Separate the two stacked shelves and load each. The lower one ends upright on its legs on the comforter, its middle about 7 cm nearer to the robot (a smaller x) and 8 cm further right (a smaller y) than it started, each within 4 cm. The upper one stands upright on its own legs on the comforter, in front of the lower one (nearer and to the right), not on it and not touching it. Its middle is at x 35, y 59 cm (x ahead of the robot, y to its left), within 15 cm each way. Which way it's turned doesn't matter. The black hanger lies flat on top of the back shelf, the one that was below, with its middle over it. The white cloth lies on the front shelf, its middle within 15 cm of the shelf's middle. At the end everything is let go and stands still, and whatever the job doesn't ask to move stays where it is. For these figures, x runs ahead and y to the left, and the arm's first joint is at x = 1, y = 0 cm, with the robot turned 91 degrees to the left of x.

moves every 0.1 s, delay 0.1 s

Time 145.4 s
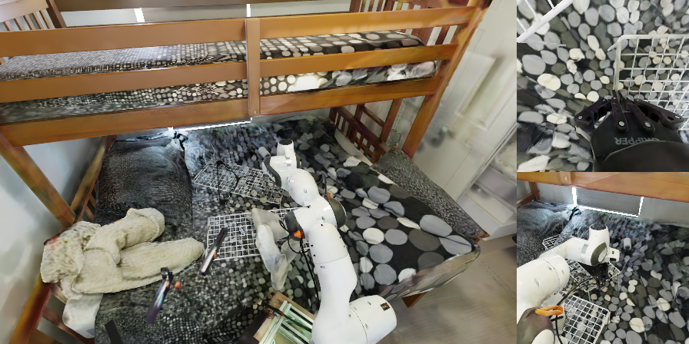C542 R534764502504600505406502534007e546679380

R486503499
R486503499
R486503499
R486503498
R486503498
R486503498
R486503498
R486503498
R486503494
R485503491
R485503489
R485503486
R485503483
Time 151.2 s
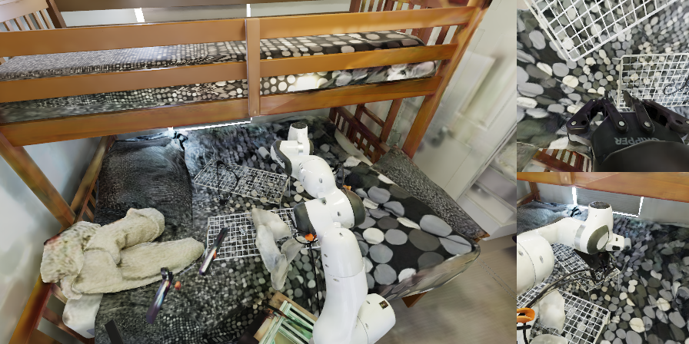C542 R542732489500600508407497537040e550652365

R504505501501497496500
R503502503501498497500
R502500504
R501499505
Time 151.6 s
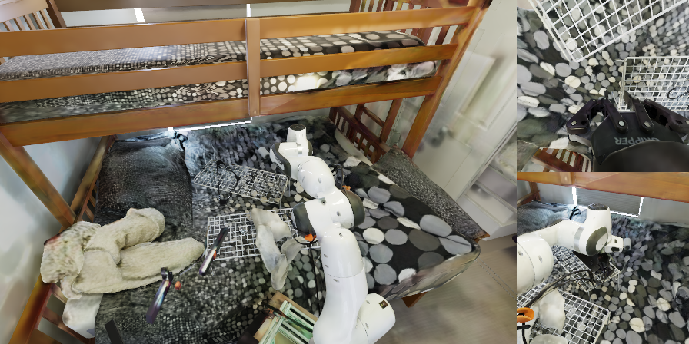C542 R543734488503600507406501535040e550652364

R500499504
R499500503
R499500502
hold
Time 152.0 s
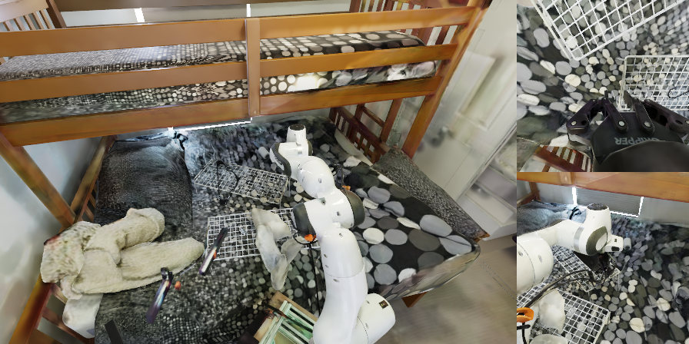C542 R544734489504600508406501535040e550652364

hold
hold
hold
hold
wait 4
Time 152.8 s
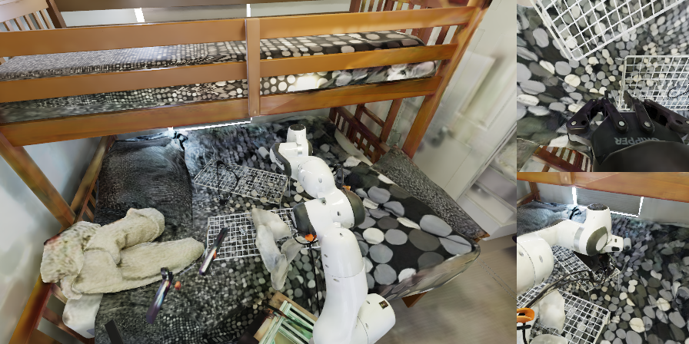C542 R543734489503600508406500535040e550652364

hold
hold
hold
hold
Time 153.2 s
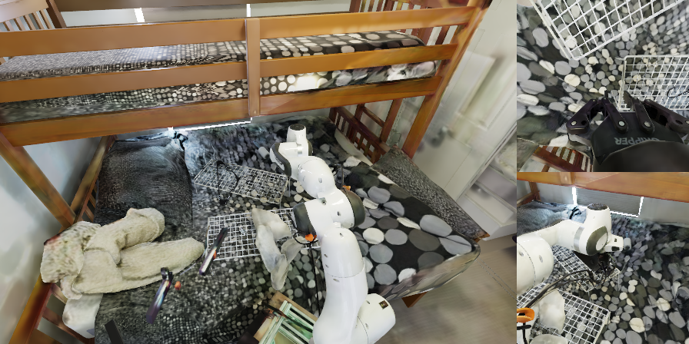C542 R543733489503600508406500534040e550652364

hold
hold
hold
hold
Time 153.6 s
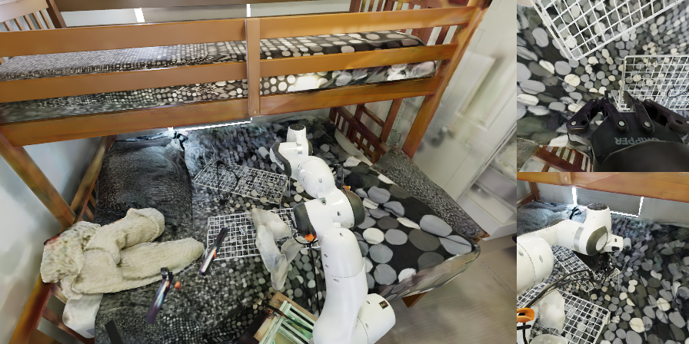C542 R543733489503600508406500534040e550652364

done
